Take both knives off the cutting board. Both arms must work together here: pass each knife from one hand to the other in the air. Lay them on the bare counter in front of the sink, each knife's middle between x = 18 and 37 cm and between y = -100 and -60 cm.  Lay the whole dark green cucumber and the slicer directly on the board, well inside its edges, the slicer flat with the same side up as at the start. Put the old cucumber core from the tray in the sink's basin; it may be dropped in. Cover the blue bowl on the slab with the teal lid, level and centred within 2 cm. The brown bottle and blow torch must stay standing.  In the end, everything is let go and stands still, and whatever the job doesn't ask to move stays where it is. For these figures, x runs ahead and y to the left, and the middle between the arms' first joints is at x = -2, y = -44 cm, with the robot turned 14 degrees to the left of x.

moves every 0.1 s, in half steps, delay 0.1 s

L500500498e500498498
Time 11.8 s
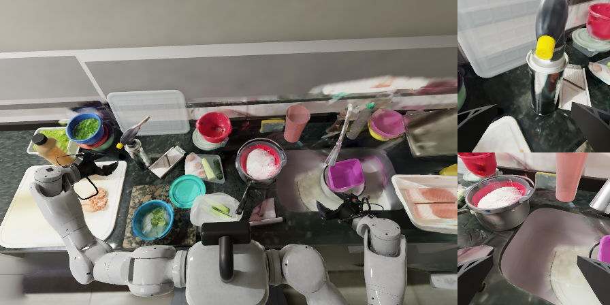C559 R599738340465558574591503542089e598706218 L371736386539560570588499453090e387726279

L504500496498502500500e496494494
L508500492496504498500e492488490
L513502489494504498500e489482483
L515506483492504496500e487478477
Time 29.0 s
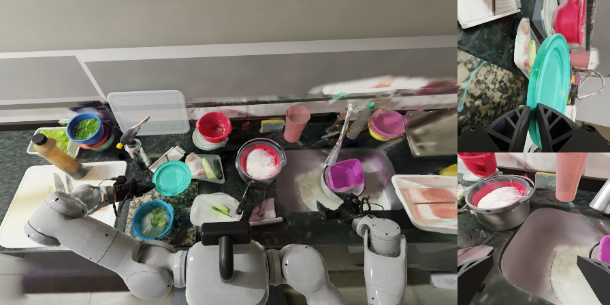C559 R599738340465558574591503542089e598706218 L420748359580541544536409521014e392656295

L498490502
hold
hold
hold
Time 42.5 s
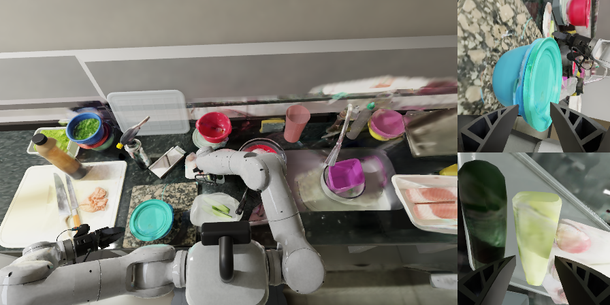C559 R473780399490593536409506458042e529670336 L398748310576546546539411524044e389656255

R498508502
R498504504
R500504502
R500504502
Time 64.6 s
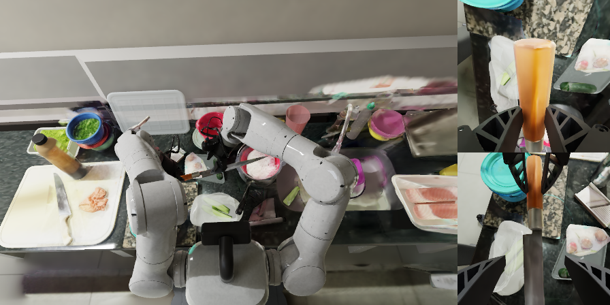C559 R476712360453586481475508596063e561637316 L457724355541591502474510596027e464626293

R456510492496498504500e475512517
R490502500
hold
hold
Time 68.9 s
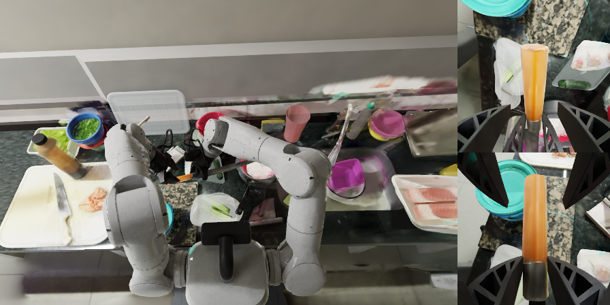C559 R465723357452585479474509596024e550640320 L453715354541591502474510596061e456623288

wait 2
R512504507e504500500
R543516522502502498490e516498497
R590530540504504496490e532494493
R632540546504506494490e547490486
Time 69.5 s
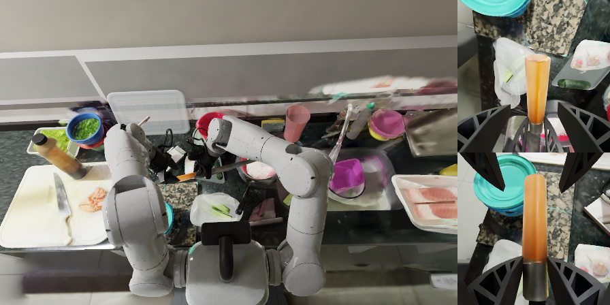C559 R474726361452586481475508596024e553639319 L453714355541591502474510596061e456623288

R662546539502508494490e557488483
R679550522500510496490e563490477
R682552500496510500490e565492475
R671550478492508504490e563496475
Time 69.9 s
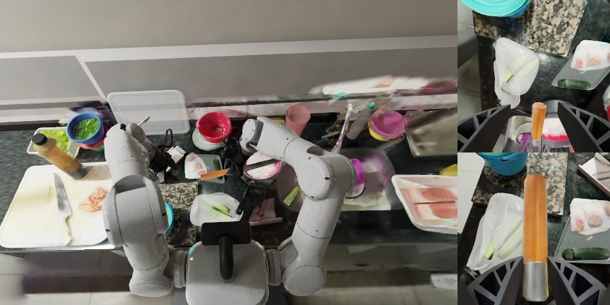C559 R508735366453587484479507598024e564637315 L453714355541591502474510596061e456623288

R650544459490508504490e559500475
R620536449490508506490e551500476
R586526452490506508490e539502482
R552518466492504506490e525502489
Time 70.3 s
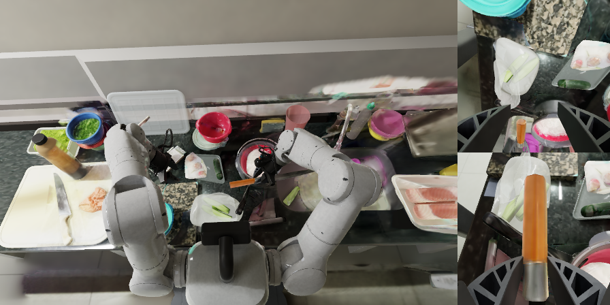C559 R533742357448583480483513598024e574637311 L453714355541591502474510596061e456623288

R519508485e510500494
R504502494
hold
hold
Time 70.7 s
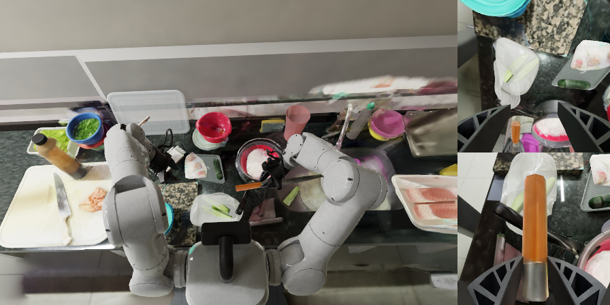C559 R536743356447582479484514598024e578637310 L453714355541591502474510596061e456623288

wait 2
R514504503502500500490e506500496
R553510516510504498490e524506491
R605518533516512499490e551512480
R647530531520516499490e573524471
R676548510520518499490e588534464
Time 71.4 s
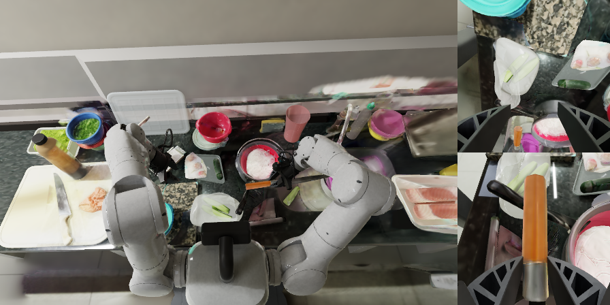C559 R555747360448585491488504599024e586641306 L453714355541591502474510596061e456623288

R685564478516518501490e592546458
R679582444508516502490e590556454
R652594415502514504490e584562454
R619596395498510506490e572562455
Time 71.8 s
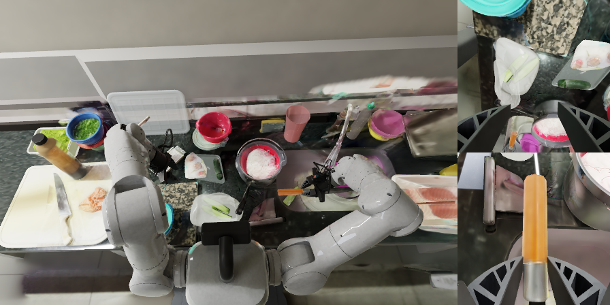C559 R591763350447585502497496600024e603650298 L453714355541591502474510596061e456623288

R583586392496506508490e558558461
R552568408496504508490e541548470
R525542443496502506490e523530483
R509518480e508514494
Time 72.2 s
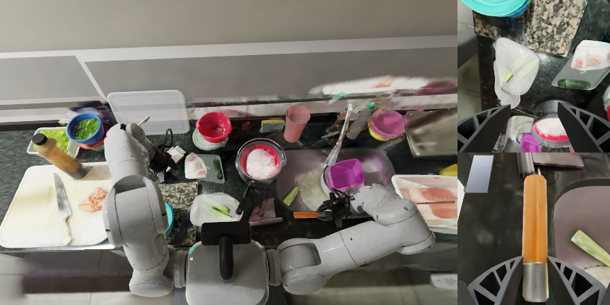C559 R602777331443582500499499600024e612659292 L453714355541591502474510596061e456623288

R504504498
hold
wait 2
R502510500
R500518500
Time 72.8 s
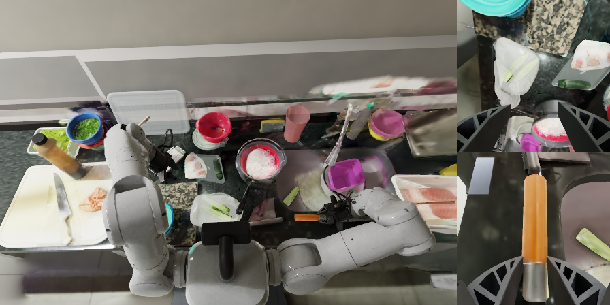C559 R603778331443582500499499600024e613661291 L453714355541591502474510596061e456623288

R498522502
R500522504e519528483
R500514502e517522479
R498506506
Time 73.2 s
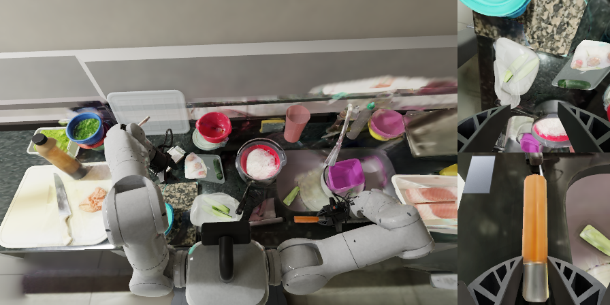C559 R603782331443582500499500600024e615665290 L453714355541591502474510596061e456623288

R500504502
R500506502
R500506502
R502504502
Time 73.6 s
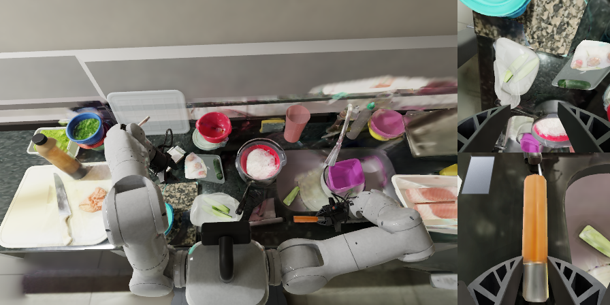C559 R603783331443582500499500600024e617666288 L453714355541591502474510596061e456623288

R502504502e509512484
R500504502500500500533e507510484
R498502502502502500533
R502500502500502500527
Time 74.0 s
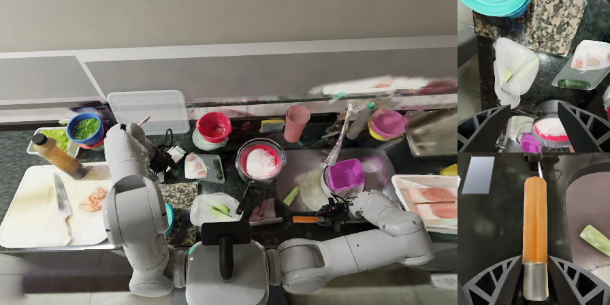C559 R603784331443582501500499600048e618668287 L453714355541591502474510596061e456623288

R500500500500500500508
hold
hold
hold
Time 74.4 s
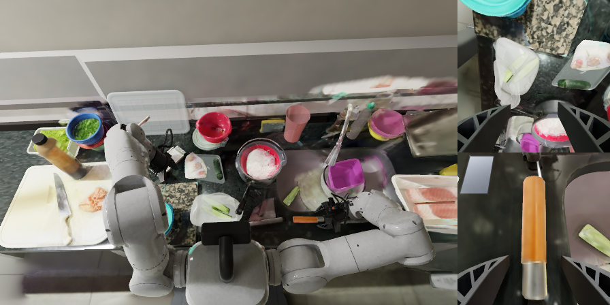C559 R603784331443582501500499600055e617667287 L453714355541591502474510596061e456623288

R500492500500500500509
R500484500500500500509
R500474500500500500505
R500472498
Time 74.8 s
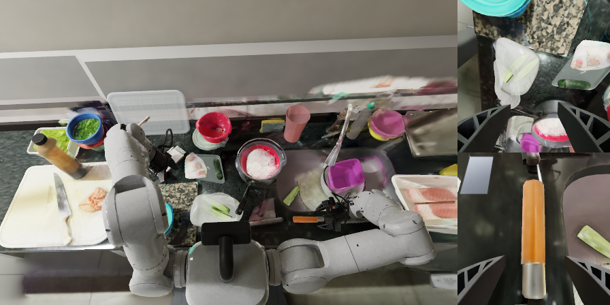C559 R603781331442582501500499600063e617665286 L453714355541591502474510596061e456623288

R502470498
R502480498e499492484
R500484500e503496482
R498484500
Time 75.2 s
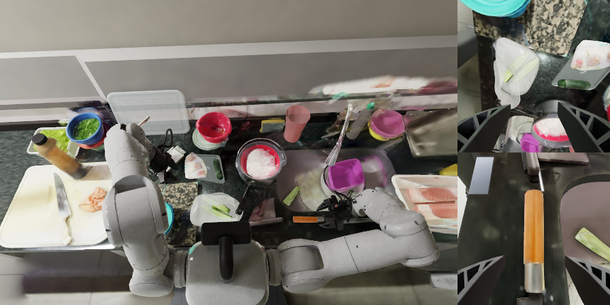C559 R603776331443582501500499600063e615662285 L453714355541591502474510596061e456623288

R500490500
hold
hold
hold
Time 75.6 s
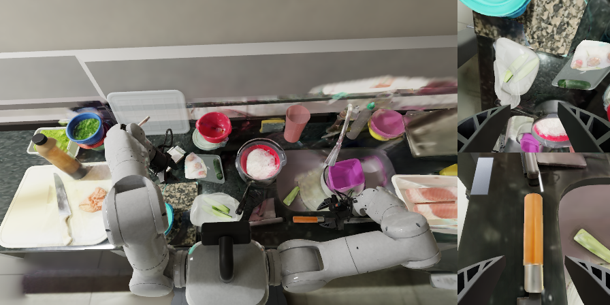C559 R603775331443582501500499600063e615662284 L453714355541591502474510596061e454623289

L493502512500494496500e490502508
L472506541503476484500e465506528
L429520577505450474500e431516557
L369548598503426468500e400534580
L302586591497406468500e378558595
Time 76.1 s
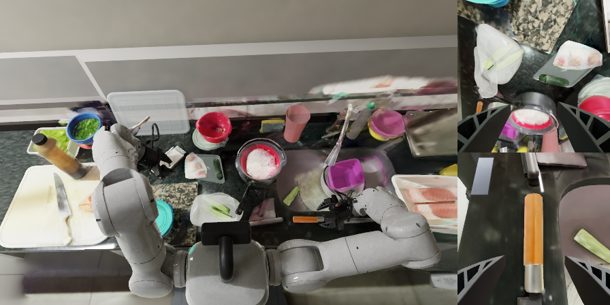C559 R603775331443582501500499600063e615662284 L439718370552583521446512583061e443627297

L229632552491392476500e364584594
L319598510490434490500e415558556
L294618461484430497500e414572544
L206650413480402505500e390602543
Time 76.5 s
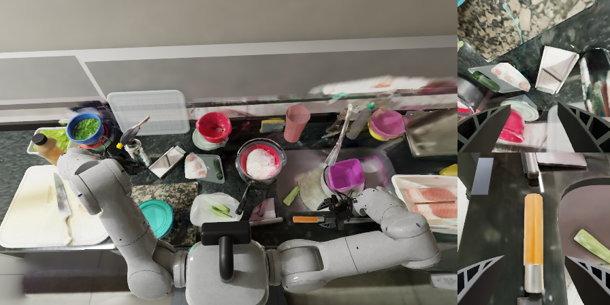C559 R603775331443582501500499600063e615662284 L395737377540579547410522538061e422640310

L284624404480432505500e419578528
L302610361475440511500e427580513
L252606307473424521500e418598502
L329582332475448515500e440570497
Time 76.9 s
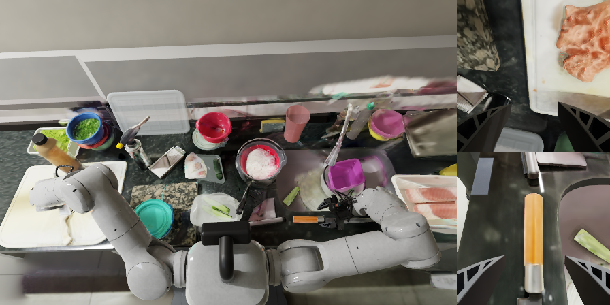C559 R603775331443582501500499600063e615662284 L343763348504589546403515480061e407656314

L371552342477460515500e454558492
L365532340479460519500e456558488
L397528347479466515500e463548486
L461510438490488506500e486520493
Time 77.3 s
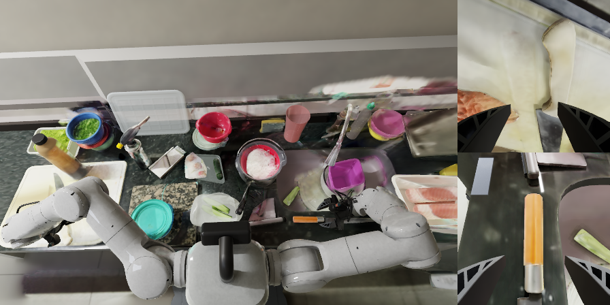C559 R603775331443582501500499600063e615662284 L319771318485594532411501454061e397667313

L492502490
hold
hold
hold
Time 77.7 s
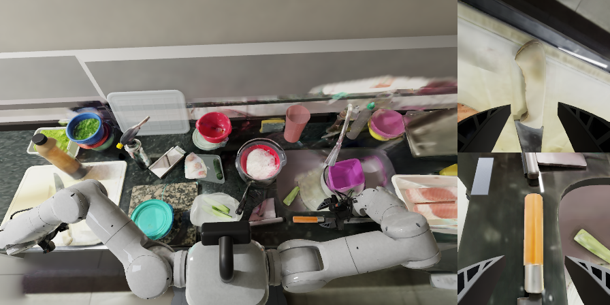C559 R603775331443582501500499600063e615662284 L318771316484594530411500454061e396670312

L500510504
L498518508
L493536516500498500500
L491548520
L495534514
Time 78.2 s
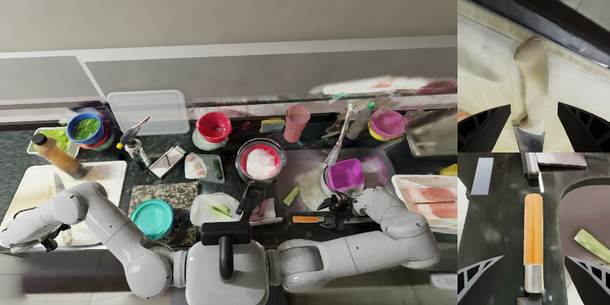C559 R603775331443582501500499600063e615662284 L317777320484594530412500453061e395672312

L498520506
L496518508500498502500
L498516506
L498508504
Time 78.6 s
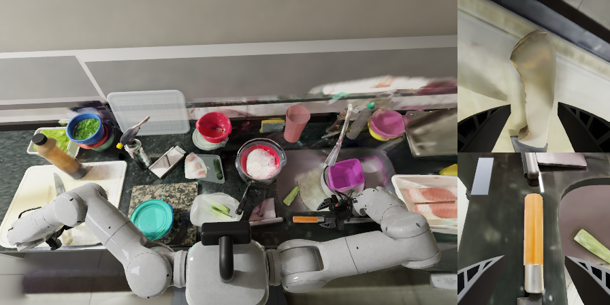C559 R603775331443582501500499600063e615662284 L317781321483594530412500453061e393675312

L498504502
L498504502
L498504502
L496504502
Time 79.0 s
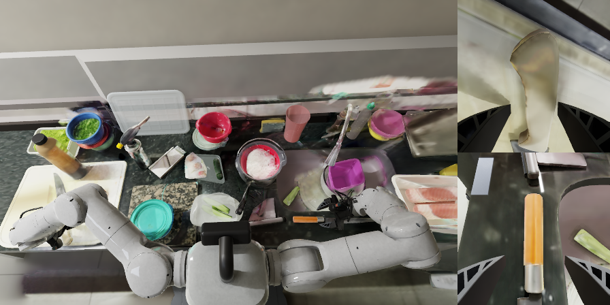C559 R603775331443582501500499600063e615662284 L317782321483594530412499453061e393676312

L498502502502498500460
L498502502502498500460
L500500500500500500460
L500500500500500500461
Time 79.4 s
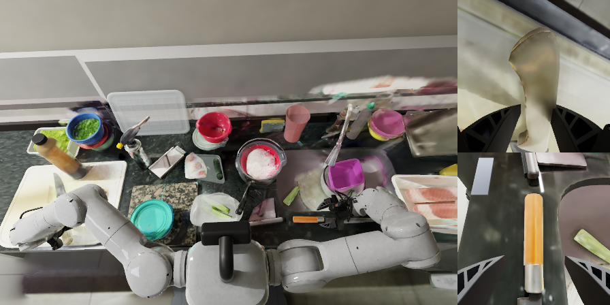C559 R603775331443582501500499600063e615662284 L317783321483594530412500452039e393676312

L500500500500500500461
L500500500500500500461
L500494500
L500486500
L500470502
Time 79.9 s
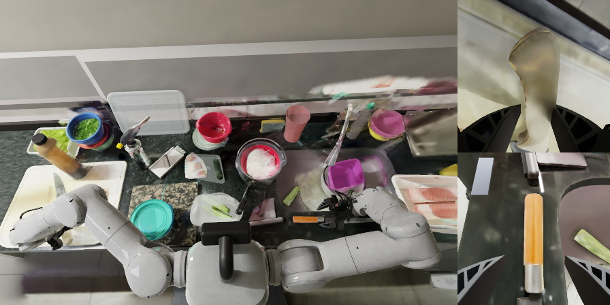C559 R603775331443582501500499600063e615662284 L317782321484594530412500452039e393675312

L498460506
L498464506
L498474504
L500486502
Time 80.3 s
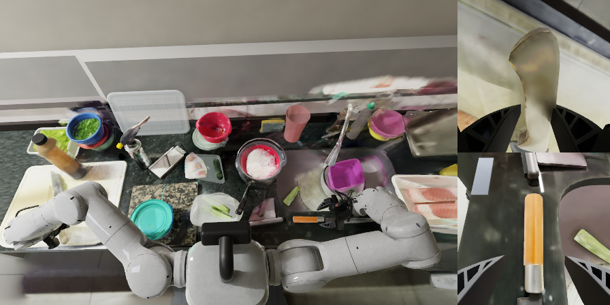C559 R603775331443582501500499600063e615662284 L317776321484594530412500452039e394673312

L498492502
L498496502
L498496502
L498496502
L498496502
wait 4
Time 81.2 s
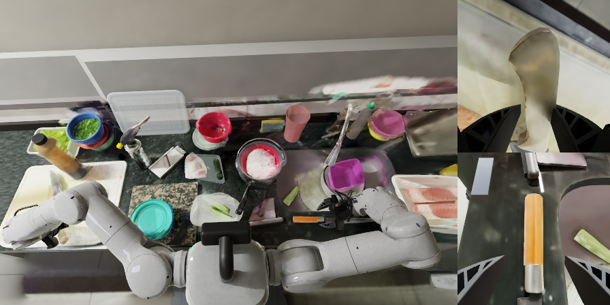C559 R603775331443582501500499600063e615662284 L316775321483594530412500452039e395671312

hold
L506488502504500498490e502492500
L518458505516498497490e508472496
L530416505532494495490e516446491
L538376500544492496490e523426481
L541350488552490498490e527414469
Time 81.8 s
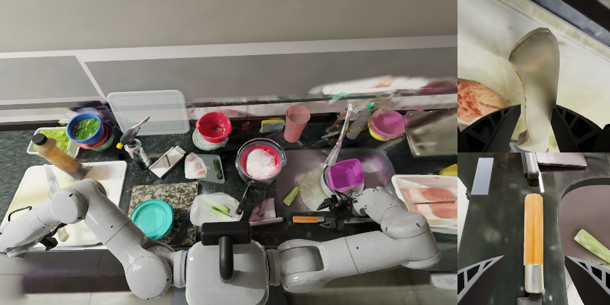C559 R603775331443582501500499600063e615662284 L323760322486586549413513452039e398663310

L543342476554488502490e530414459
L541354468550486506490e530420455
L535382468542488508490e526436459
L523426477528492505490e515462471
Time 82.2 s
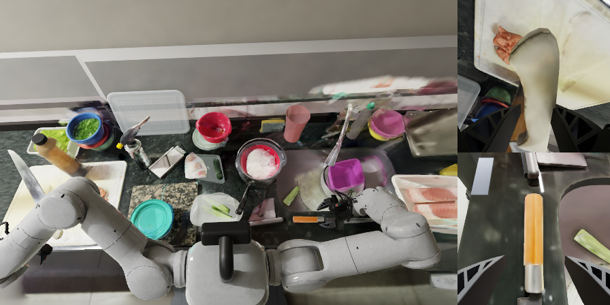C559 R603775331443582501500499600063e615662284 L331731316479564574416526453039e402649304

L508470490512496503490e507484486
L502494498
hold
hold
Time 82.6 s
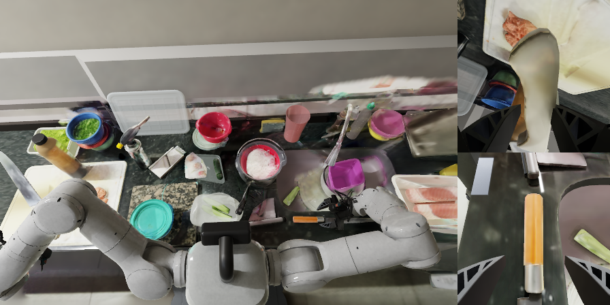C559 R603775331443582501500499600063e615662284 L332727315477560576416528453039e404645301

hold
L506500510500502500490e504498502
L524498539500512498490e512492505
L555496579500526498490e526482509
L583492612502538498490e540476512
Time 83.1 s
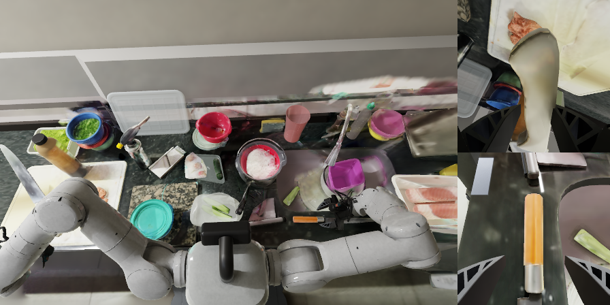C559 R603775331443582501500499600063e615662284 L337727322484561578413528460039e407643302

L614486633502550498490e551470514
L646482645498560502490e563466515
L674480644496570506490e575462515
L700480633496578510490e584464512
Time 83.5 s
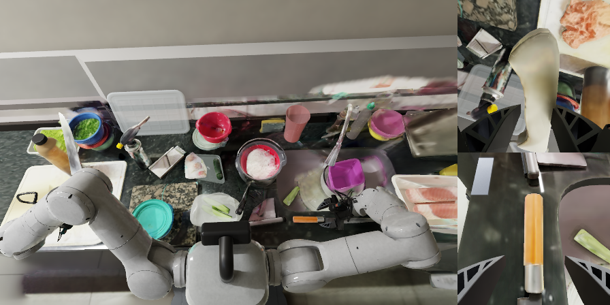C559 R603775331443582501500499600063e615662284 L366725350517563576404527499039e419637304

L715484610493582514490e592466508
L725488580489584518490e598468504
L722498550487586523490e602474499
L711508519487586527490e602480495
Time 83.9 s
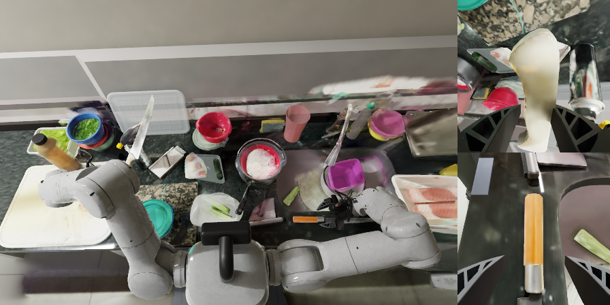C559 R603775331443582501500499600063e615662284 L411724367547572550417518553039e438631306

L690518494487582527490e598488492
L663528473487576527490e593494490
L636532460489570528490e585500488
L608532457489562526490e573502487
